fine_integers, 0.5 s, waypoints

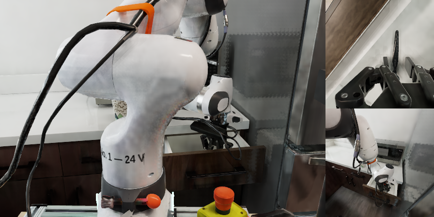R 535 -251 -130, 0 1 -100, 65 76 0, 36. Camera -445 -66 443, 94 2 -34, 2 -100 -1
53491,-25075,-12992,-10919,-29457,-84,3567

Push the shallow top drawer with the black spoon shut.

50155,-25074,1028,-11790,-28897,-514,3466
